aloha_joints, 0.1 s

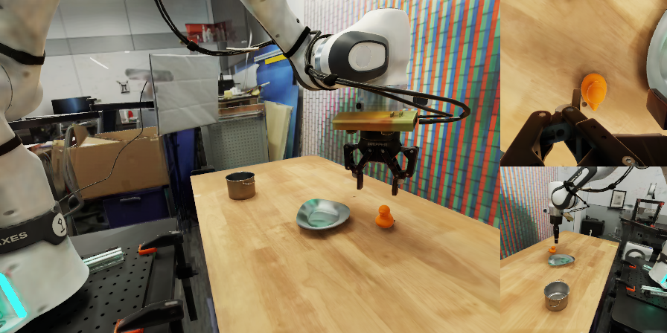R joints 3 36 1 -100 -1 136 -35, 660 45 97, -2 0 -100, -63 77 1, 63. Camera 308 -441 334, 15 95 -28, 98 -19 -10
[0.047, 0.628, 0.024, -1.748, -0.009, 2.366, -0.608, 0.76]

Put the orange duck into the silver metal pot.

[0.043, 0.685, 0.027, -1.675, -0.021, 2.368, -0.645, 0.77]
